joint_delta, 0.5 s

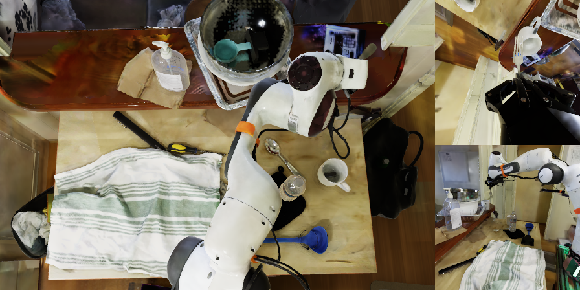R joints -2 32 -22 -69 -9 133 33, 790 -299 386, 42 -44 -80, 72 69 0, 6. Camera 283 -32 1445, 24 4 -97, 14 -99 0

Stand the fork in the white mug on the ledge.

R490518522488503630426495
